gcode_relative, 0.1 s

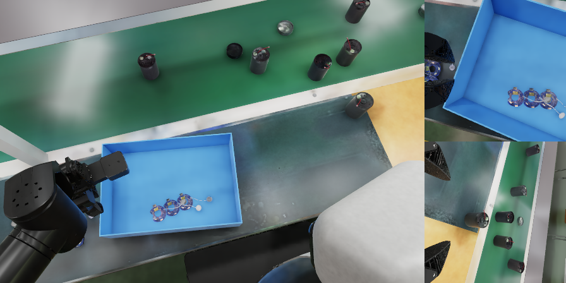R 268 -451 218, 75 30 -59, 36 -93 -2, 92. L 338 421 148, 0 0 -100, -98 -18 0, 24. Camera 139 166 966, 33 -8 -94, -25 -97 0

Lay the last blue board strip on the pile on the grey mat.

T2 G91 G1 X5.6 Y-15.6 Z-9.7 A-0.5 B-0.8 C0.3 S23.6
